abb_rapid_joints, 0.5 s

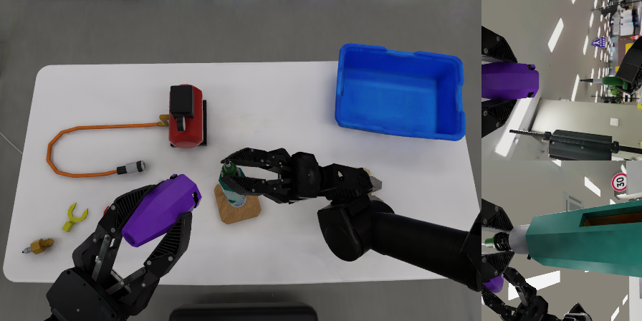R joints 110 -147 -58 -78 68 68 -64, 429 18 339, -1 87 49, -100 -1 0, 23. L joints 92 90 57 -152 -136 31 -33, 353 85 483, 75 -61 26, 64 77 0, 44. Camera 302 -1 849, 27 1 -96, 0 -100 -1
T_ROB_R: MoveAbsJ [109.9,-147.5,-57.8,-78.2,68.1,68.5,-63.7], vmax, fine, tool0;
T_ROB_R: g_MoveTo 23.3;
T_ROB_L: MoveAbsJ [91.8,90.3,56.8,-152.2,-136.0,30.9,-33.4], vmax, fine, tool0;
T_ROB_L: g_MoveTo 43.8;

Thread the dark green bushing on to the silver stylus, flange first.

T_ROB_R: g_MoveTo 35.2;
T_ROB_L: g_MoveTo 33.0;
